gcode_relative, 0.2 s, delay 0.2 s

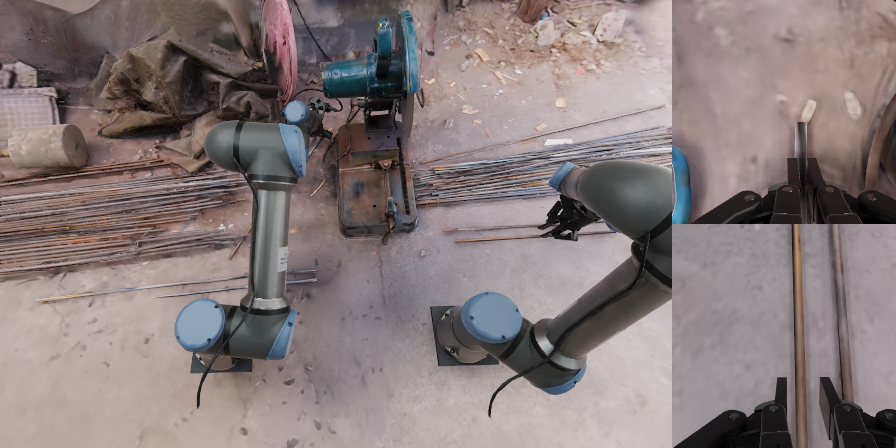R 311 -645 126, 0 40 -92, 100 0 0, 24. L 803 56 28, 44 -25 -86, -49 -87 0, 8. Camera -196 35 1200, 46 -2 -89, -3 -100 1

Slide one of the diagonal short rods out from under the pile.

T1 G91 G1 X0.0 Y0.0 Z0.0 A0.0 B0.0 C0.0 S24.1
T2 G91 G1 X0.3 Y-0.4 Z0.1 A0.0 B-0.1 C0.2 S22.6
